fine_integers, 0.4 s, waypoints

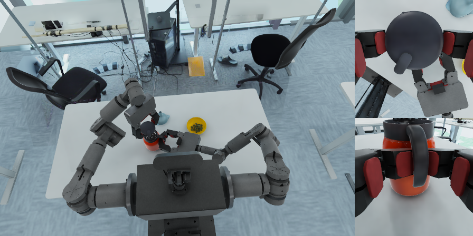R 438 116 105, 42 87 -26, 90 -43 0, 1. L 444 172 256, 2 -2 -100, 66 -75 2, 85. Camera -165 2 1395, 51 -2 -86, -7 -100 -2
43766,11578,10526,-17561,-11119,-13532,146,44361,17243,25648,29166,11099,192,8469

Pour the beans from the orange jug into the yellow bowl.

43628,11569,10365,-17644,-11129,-13417,0,44801,16486,19919,29373,11193,-26,6600
